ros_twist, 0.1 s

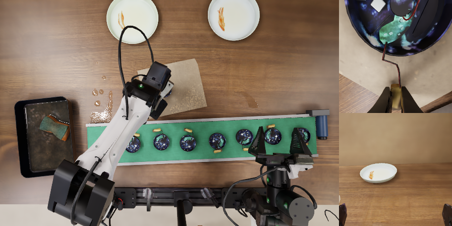R 246 -265 185, 100 -4 -5, -4 -100 -1, 94. L 324 98 23, -3 1 -100, -57 -82 1, 9. Camera 288 32 749, 1 0 -100, 0 -100 0

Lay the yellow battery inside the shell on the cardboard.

right_twist: {linear: {x: 0.000, y: 0.000, z: 0.000}, angular: {x: 0.00, y: 0.00, z: 0.00}}
right_gripper: {position: 0.094}
left_twist: {linear: {x: 0.065, y: -0.087, z: 0.010}, angular: {x: 0.00, y: 0.11, z: 1.23}}
left_gripper: {position: 0.000}
